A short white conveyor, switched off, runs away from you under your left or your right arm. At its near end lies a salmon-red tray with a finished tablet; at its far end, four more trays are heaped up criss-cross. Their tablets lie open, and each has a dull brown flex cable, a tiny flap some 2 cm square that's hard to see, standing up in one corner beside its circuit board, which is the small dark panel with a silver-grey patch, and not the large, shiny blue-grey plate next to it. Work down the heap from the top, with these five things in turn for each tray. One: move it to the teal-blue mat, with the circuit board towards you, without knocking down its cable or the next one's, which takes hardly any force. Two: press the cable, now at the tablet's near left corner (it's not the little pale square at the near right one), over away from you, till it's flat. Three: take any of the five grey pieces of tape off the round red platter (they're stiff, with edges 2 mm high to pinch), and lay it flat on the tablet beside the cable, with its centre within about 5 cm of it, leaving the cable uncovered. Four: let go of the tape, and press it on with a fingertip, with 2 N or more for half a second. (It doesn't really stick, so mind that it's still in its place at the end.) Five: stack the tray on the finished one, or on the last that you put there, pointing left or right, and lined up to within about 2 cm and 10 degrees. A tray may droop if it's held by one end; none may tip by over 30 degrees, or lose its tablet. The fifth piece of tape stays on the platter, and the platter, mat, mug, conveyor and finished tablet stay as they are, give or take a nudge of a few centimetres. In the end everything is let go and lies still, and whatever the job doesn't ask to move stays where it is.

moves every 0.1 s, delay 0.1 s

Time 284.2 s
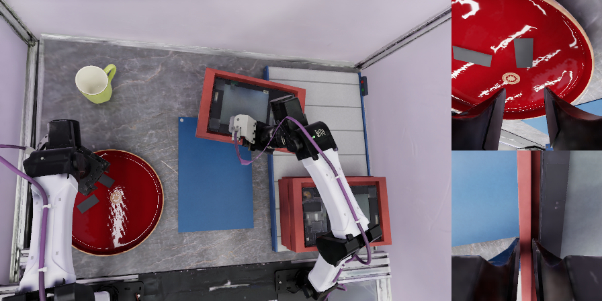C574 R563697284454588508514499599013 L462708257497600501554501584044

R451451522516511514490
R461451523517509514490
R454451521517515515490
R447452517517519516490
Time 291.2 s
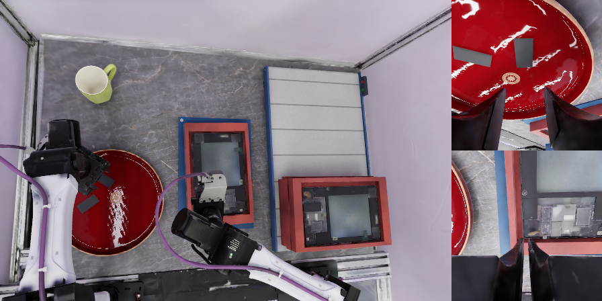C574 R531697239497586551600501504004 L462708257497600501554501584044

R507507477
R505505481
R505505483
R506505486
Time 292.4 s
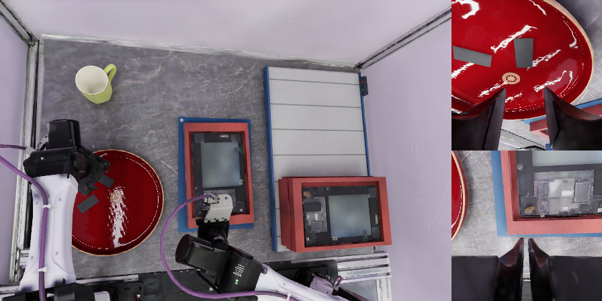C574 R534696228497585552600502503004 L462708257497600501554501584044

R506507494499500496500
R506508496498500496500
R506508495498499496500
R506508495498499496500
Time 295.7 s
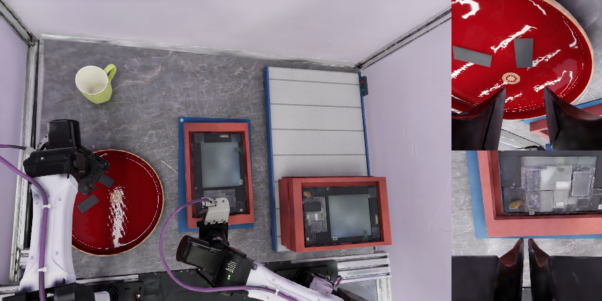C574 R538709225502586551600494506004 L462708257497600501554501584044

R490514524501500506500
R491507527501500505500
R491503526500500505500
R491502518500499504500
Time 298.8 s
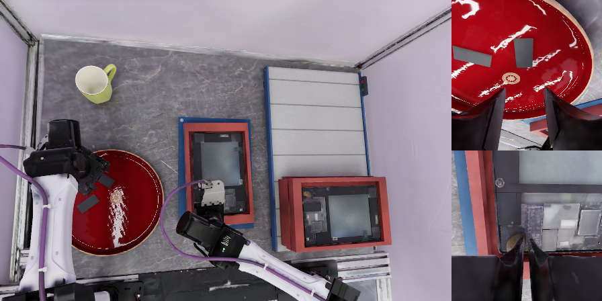C574 R538717236502586552600493507004 L462708257497600501554501584044

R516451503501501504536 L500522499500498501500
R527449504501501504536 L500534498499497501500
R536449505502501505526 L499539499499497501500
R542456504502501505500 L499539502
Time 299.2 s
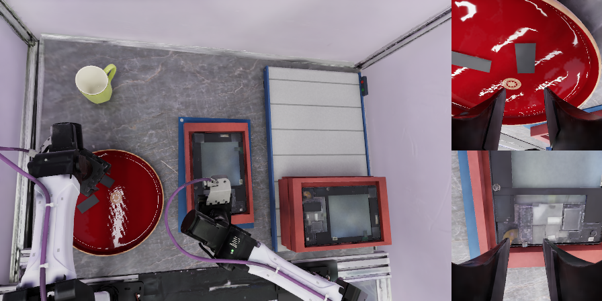C574 R542705239502585553600495505039 L462714256498600500553502585044

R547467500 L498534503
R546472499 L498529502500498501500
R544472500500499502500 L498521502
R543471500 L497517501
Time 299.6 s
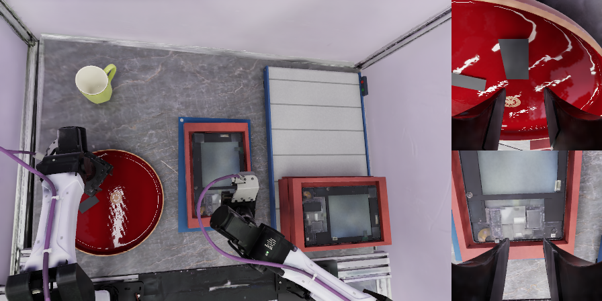C574 R555699240502584554600496503039 L462722256498600500553502585044

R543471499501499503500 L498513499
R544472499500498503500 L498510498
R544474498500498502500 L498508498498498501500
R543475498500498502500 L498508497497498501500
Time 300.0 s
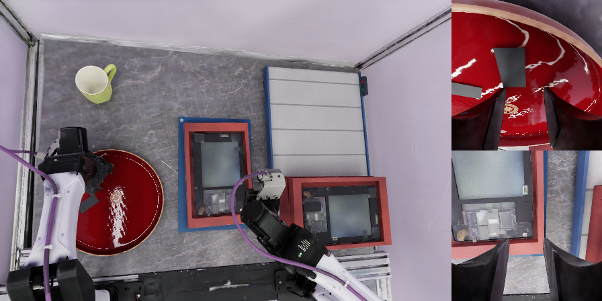C574 R568692242502583555600497501039 L462724257497600501553500585044

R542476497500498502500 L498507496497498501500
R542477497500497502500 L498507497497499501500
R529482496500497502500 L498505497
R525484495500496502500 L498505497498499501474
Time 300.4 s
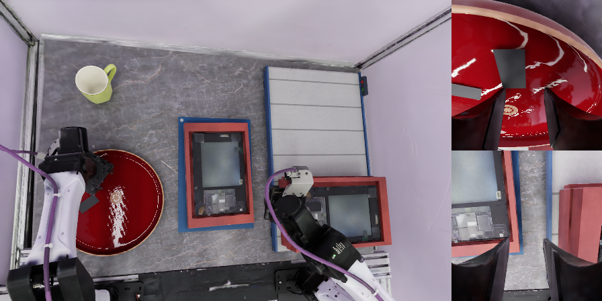C574 R582685244503583556600497498039 L462724257497600501553501585044

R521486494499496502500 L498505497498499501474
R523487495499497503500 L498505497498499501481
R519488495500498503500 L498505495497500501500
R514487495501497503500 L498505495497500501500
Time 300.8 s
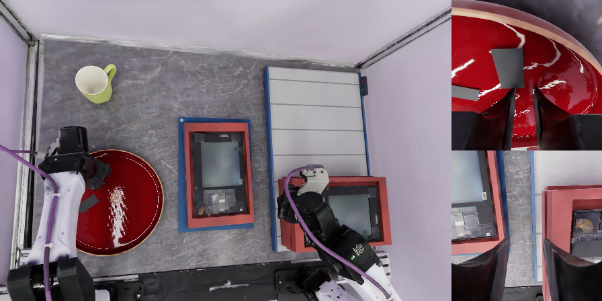C574 R589683245504583555600497498039 L462724258498600502552500585019

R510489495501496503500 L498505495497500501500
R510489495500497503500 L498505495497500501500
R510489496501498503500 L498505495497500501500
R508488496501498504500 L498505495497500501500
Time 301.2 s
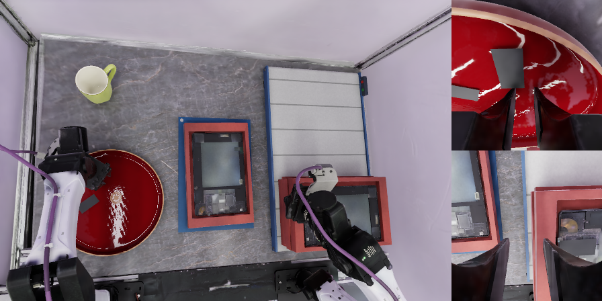C574 R593681245504584555600496499039 L462724258498600502552500585019

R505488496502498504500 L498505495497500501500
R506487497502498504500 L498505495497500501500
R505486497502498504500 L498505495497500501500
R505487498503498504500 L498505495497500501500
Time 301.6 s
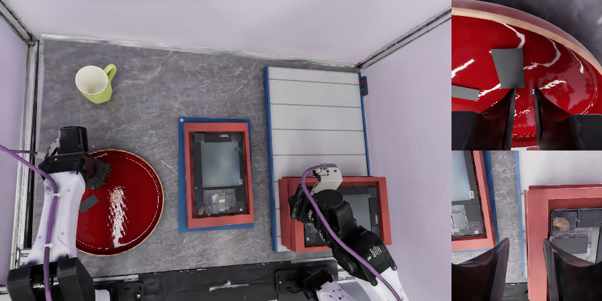C574 R596681245504584554600496499039 L462724258498600502552500585019

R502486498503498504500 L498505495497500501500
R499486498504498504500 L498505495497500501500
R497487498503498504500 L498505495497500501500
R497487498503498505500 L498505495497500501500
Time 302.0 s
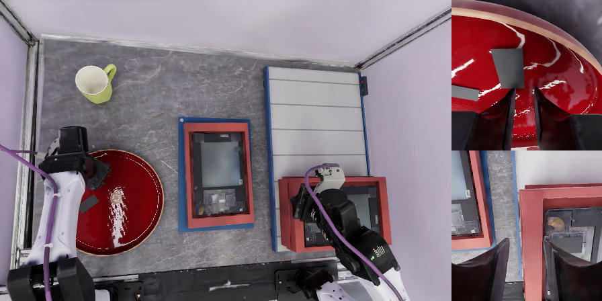C574 R598681245504585553600496500039 L462724258498600502552500585019

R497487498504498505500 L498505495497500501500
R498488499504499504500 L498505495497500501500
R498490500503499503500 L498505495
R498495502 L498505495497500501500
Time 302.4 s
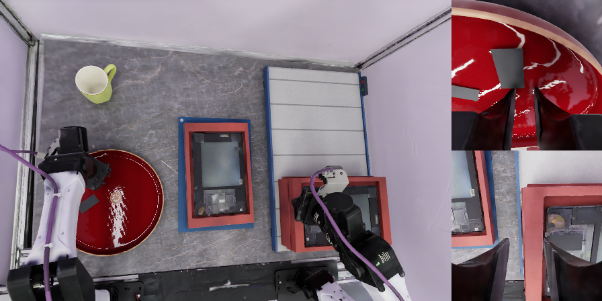C574 R597678244501583555600499501039 L462724258498600502552500585019

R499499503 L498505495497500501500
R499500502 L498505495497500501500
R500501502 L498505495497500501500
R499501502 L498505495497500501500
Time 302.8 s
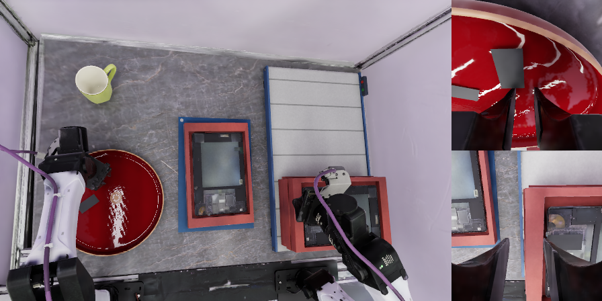C574 R597677244499583556600500501039 L462724258498600502552500585019

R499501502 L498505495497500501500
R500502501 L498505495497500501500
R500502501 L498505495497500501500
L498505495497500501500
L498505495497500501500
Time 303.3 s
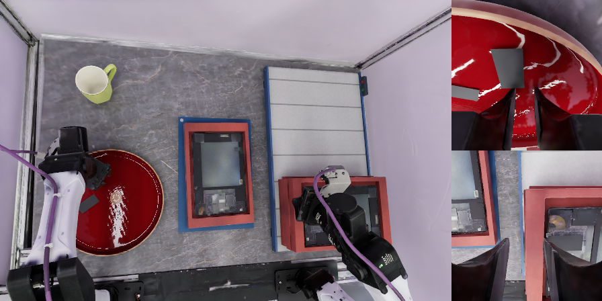C574 R597677244499583556600500501039 L462724258498600502552500585019

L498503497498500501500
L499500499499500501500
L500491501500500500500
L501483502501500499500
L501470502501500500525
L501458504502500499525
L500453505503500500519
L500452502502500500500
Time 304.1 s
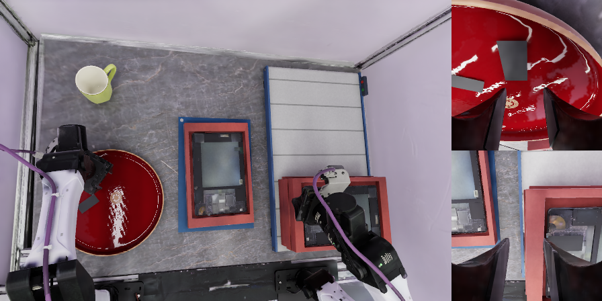C574 R597677244499583556600500501039 L462720257497600499552502586043

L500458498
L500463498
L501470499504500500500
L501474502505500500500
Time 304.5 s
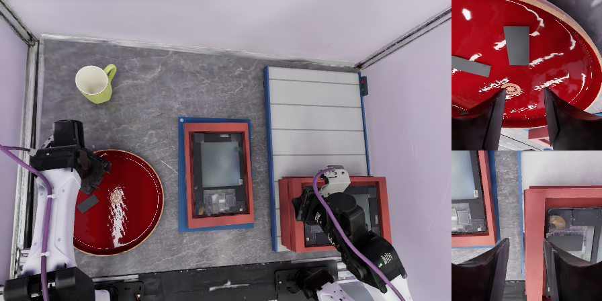C574 R597677244499583556600500501039 L461714257497600496552505585044

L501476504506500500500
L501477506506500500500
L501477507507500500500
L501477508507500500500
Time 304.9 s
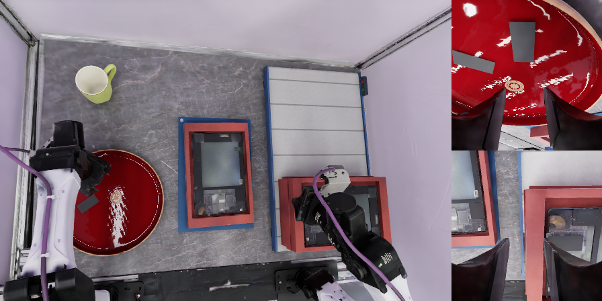C574 R597677244499583556600500501039 L461714256497600494552507585044

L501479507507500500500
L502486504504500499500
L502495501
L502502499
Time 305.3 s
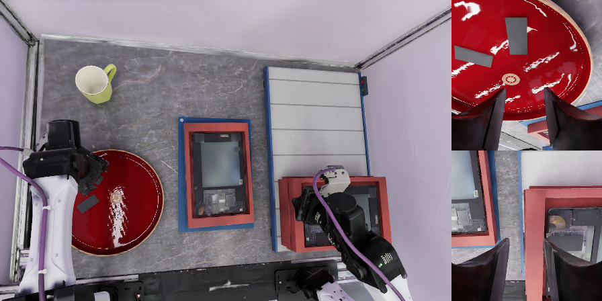C574 R597677244499583556600500501039 L461707258496600501552501586044

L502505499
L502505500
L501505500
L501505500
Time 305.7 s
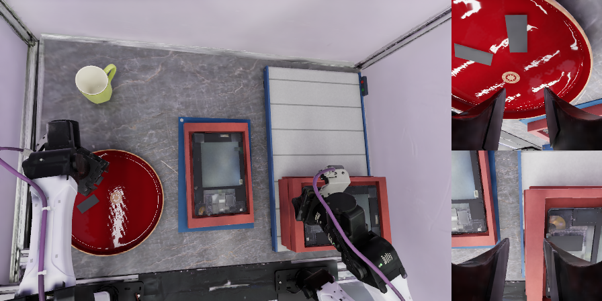C574 R597677244499583556600500501039 L461707257496600501552501586044

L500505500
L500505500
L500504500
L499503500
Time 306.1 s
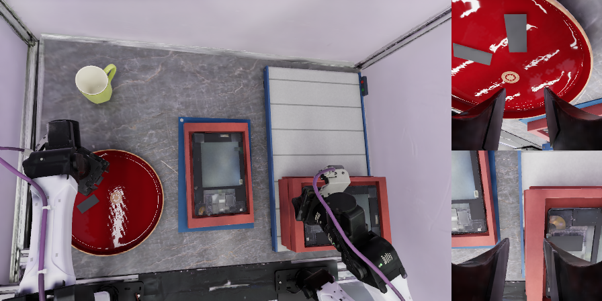C574 R597677244499583556600500501039 L462707257497600500552501586044

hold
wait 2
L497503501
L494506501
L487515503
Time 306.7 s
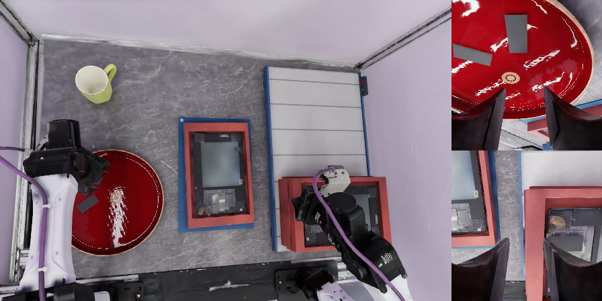C574 R597677244499583556600500501039 L461708257497600500551502586044

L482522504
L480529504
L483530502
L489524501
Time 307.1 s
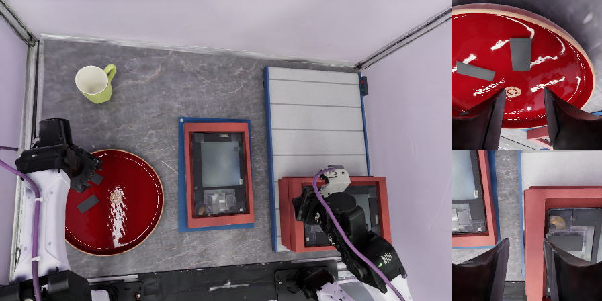C574 R597677244499583556600500501039 L456714259497600500549502587044

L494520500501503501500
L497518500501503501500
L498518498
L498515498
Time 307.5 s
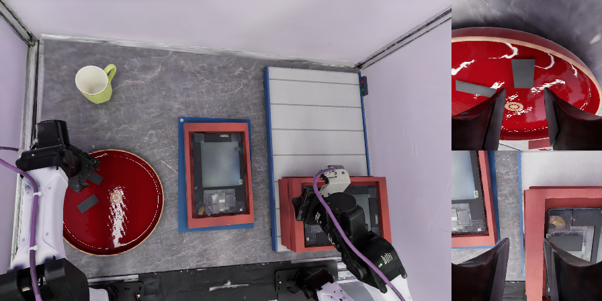C574 R597677244499583556600500501039 L454719259497600500550501586044

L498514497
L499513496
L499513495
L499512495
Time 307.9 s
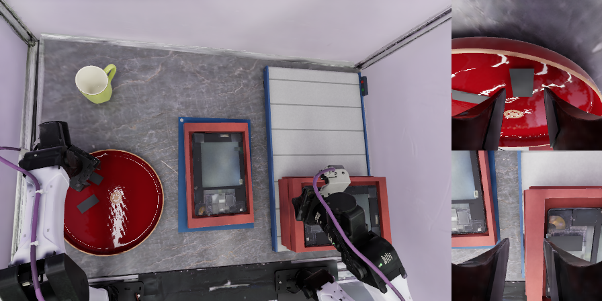C574 R597677244499583556600500501039 L454722260497600501551501586044

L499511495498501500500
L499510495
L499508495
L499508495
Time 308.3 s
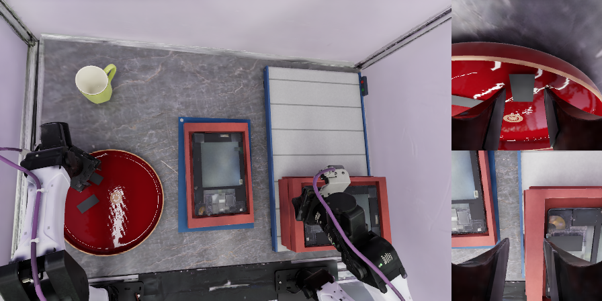C574 R597677244499583556600500501039 L454724260497600501551501586044

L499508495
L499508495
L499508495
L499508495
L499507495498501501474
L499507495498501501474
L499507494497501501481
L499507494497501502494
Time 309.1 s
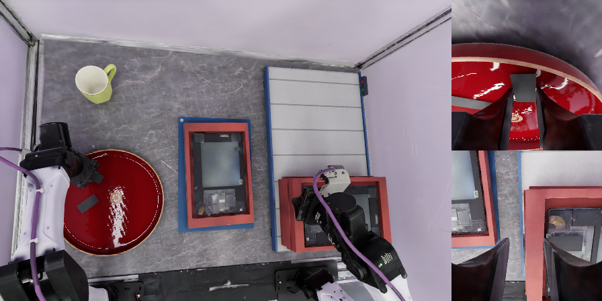C574 R597677244499583556600500501039 L454724260498600501551500586025

L499507494497501502494
L499507494497501502494
L499507494497501502504
L499507494497501502500
L499507494497501502500
L499507494497501502500
L499507494497501501500
L499507494497501502500
L499507494497501502500
L499507494497501502500
L499505495498501501500
L499503496
L500493497499501501500
L500482499500501501500
L501466499
L502450500502501501500
L507442501503503501500
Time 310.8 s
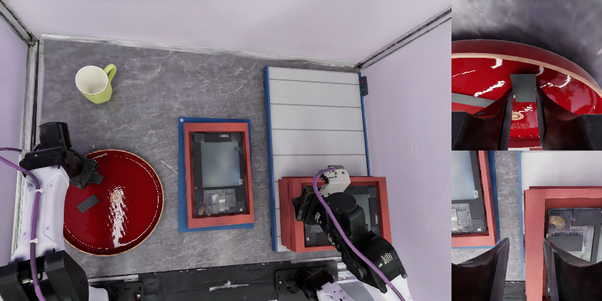C574 R597677244499583556600500501039 L454723259498600500551501586025

L514440497503505501500
L526451492502508501500
L536463488502511501500
L544474485501514501500
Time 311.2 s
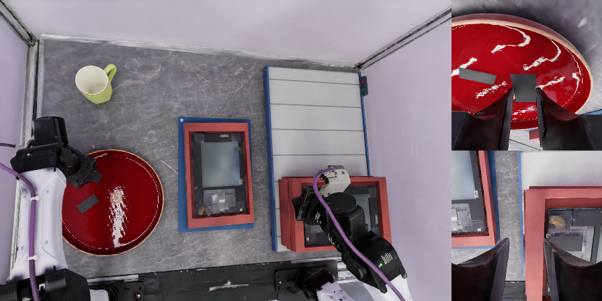C574 R597677244499583556600500501039 L457711260498600501554500584025

L545481484501514501500
L544486482501513501500
L543488481500513501500
L543488483501513501500
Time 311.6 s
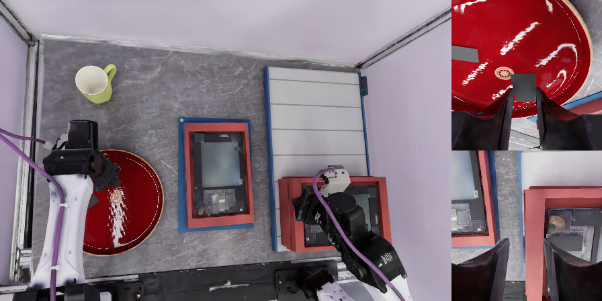C574 R597677244499583556600500501039 L472709256498600501568501574025

L543487485502512501500
L543487484502512501500
L542488484502512501500
L542488485503511501500
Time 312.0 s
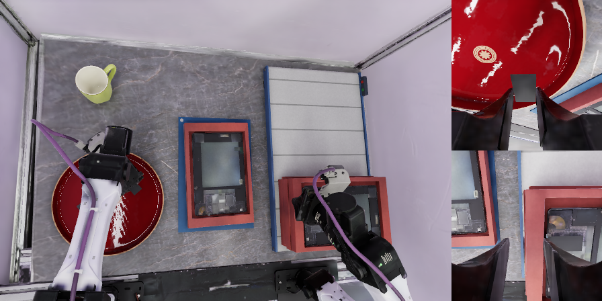C574 R597677244499583556600500501039 L484709253499600500577501564025

L541488484502511501500
L541488485503511501500
L541488485503511501500
L541488486503511501500
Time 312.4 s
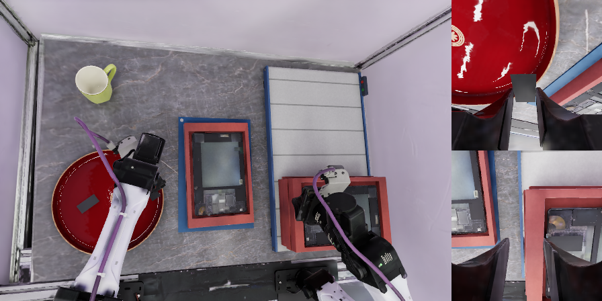C574 R597677244499583556600500501039 L497709249499600500585501552025

L542489487503511501500
L542489489502511501500
L543489491502511501500
L543491491501511501500
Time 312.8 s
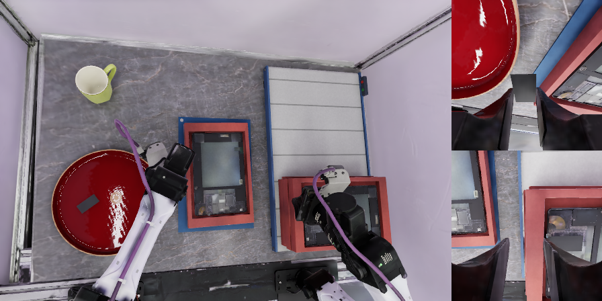C574 R597677244499583556600500501039 L511709245499600502592501539025

L542492489501511501500
L542492488501512501500
L542491488501512501500
L529491492501508501500
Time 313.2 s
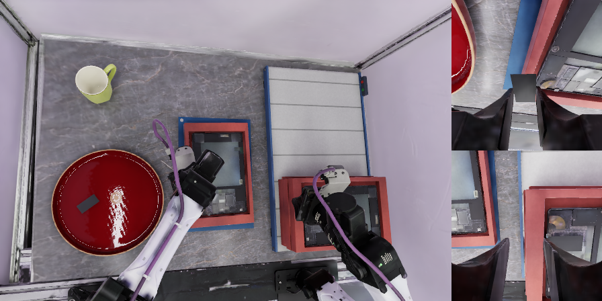C574 R597677244499583556600500501039 L524709242499600502597501526025

L526491492501507501500
L522491492501506501500
L524490493501506501500
L520490493501505501500
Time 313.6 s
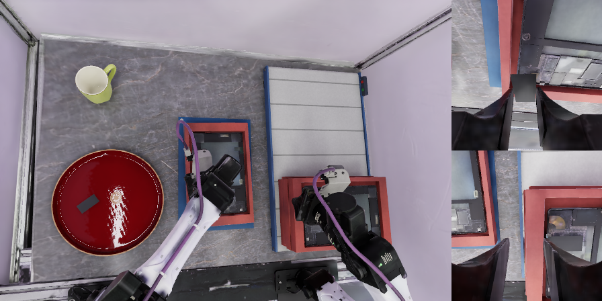C574 R597677244499583556600500501039 L532709240499600502598501518025

L517491492501505501500
L513490493501504501500
L513490495501504501500
L514490495502504501500
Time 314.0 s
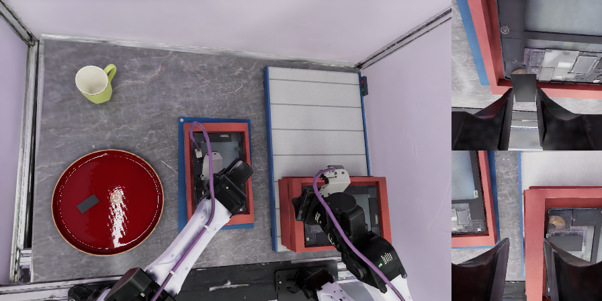C574 R597677244499583556600500501039 L537709239499600502599501513025

L513491495501504501500
L509491495501503501500
L509491496501503501500
L509491495501503501500
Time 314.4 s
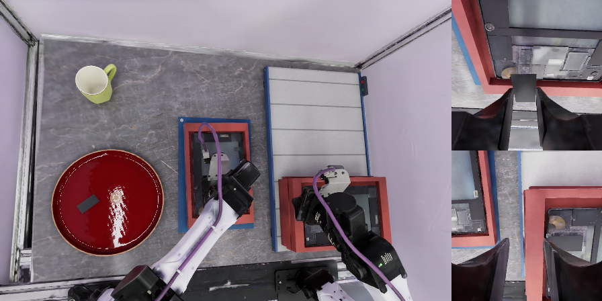C574 R597677244499583556600500501039 L540709238498600502600501510025

L509490495502503500500
L507490495
L504490496
L503490498
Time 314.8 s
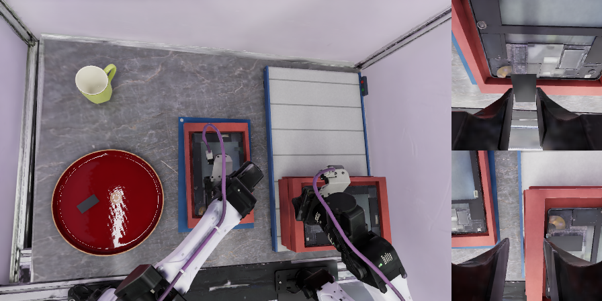C574 R597677244499583556600500501039 L542710238498600501600502508025

L503490498
L503490498
L502491499
L501494500
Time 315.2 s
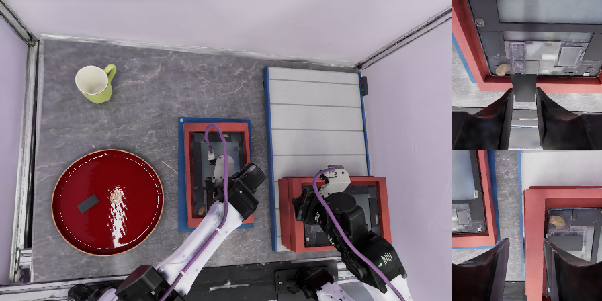C574 R597677244499583556600500501039 L543709237498600502600502507024

L499495500
L500496501
L500496501
L500496501
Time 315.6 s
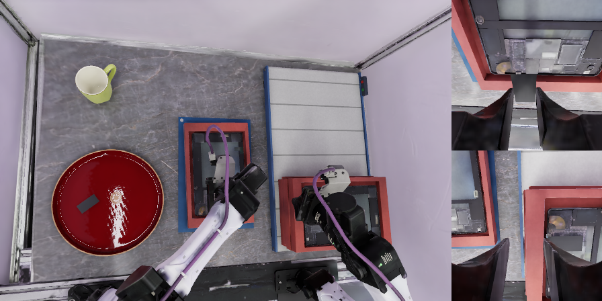C574 R597677244499583556600500501039 L543708237497600502600503507024

L501497501
L501497501
L501497501
L501497501
L500498501
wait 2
